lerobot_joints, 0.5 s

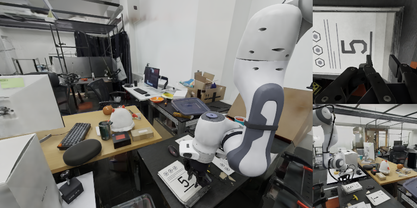R joints 31 46 -7 -133 -16 184 -45, 443 204 88, 11 0 -99, -99 9 -11, 35. Camera 241 588 615, 72 -60 -36, -64 -77 0
{"j1.pos": 30.5, "j2.pos": 46.0, "j3.pos": -7.2, "j4.pos": -132.5, "j5.pos": -16.1, "j6.pos": 184.0, "j7.pos": -44.8, "grip.pos": 40}

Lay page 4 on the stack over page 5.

{"j1.pos": 30.1, "j2.pos": 43.7, "j3.pos": -6.8, "j4.pos": -134.6, "j5.pos": -16.4, "j6.pos": 182.5, "j7.pos": -45.1, "grip.pos": 40}
